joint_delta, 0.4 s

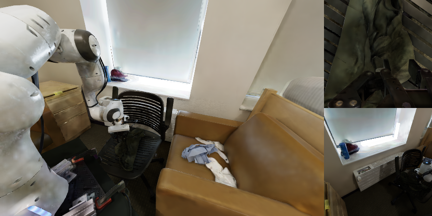R joints 43 61 -7 -113 16 166 -34, 407 255 -216, -9 -12 -99, -83 56 0, 35. Camera 98 -358 458, 70 52 -48, 62 -78 7

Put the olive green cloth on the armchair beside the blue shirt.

R439594551558505599472499
